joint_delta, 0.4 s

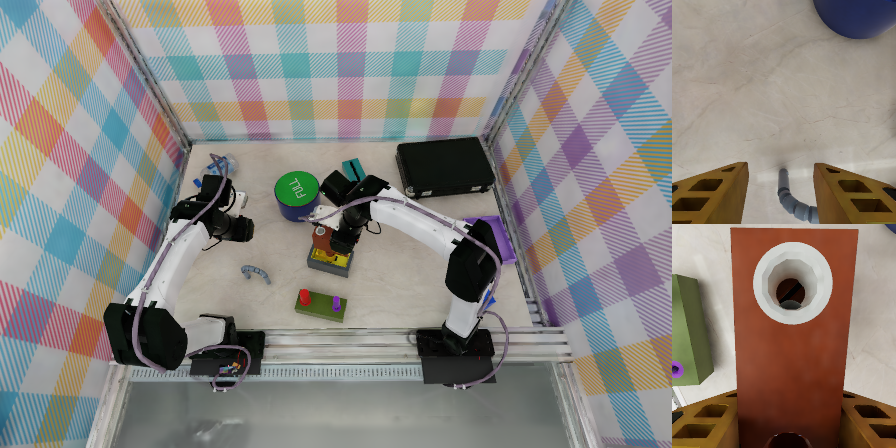R joints 48 103 92 -66 -7 -23, 243 -7 160, 5 23 -97, 95 -31 -3, 40. L joints -7 70 60 -58 0 0, 271 273 168, 37 -5 -93, -12 -99 1, 37. Camera -172 1 967, 50 1 -87, -1 -100 -1

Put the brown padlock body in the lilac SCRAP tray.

R381471537395453488460 L500500500500500500501
